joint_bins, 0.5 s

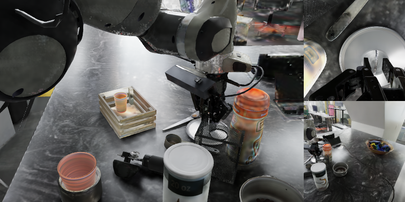R joints 7 42 26 -82 -23 119 16, 651 309 22, 2 -4 -100, -35 93 -5, 26. Camera 353 -280 494, 20 83 -52, 97 -23 0

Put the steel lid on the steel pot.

129 129 128 130 128 125 130 0
